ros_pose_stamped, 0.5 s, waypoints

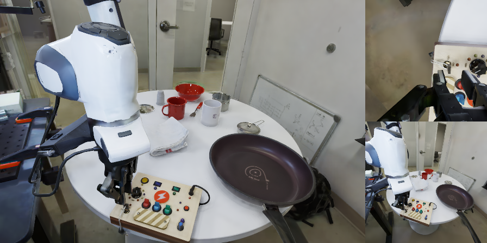R 359 -269 90, 1 0 -100, 63 78 0, 28. Camera 322 -597 474, 40 76 -51, 90 -42 7
pose: {position: {x: 0.3591, y: -0.2688, z: 0.0902}, orientation: {x: 0.333, y: 0.943, z: 0.001, w: 0.003}}
gripper: {position: 0.0279}

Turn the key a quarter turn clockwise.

pose: {position: {x: 0.3596, y: -0.2684, z: 0.0515}, orientation: {x: 0.332, y: 0.943, z: 0.000, w: 0.001}}
gripper: {position: 0.0278}
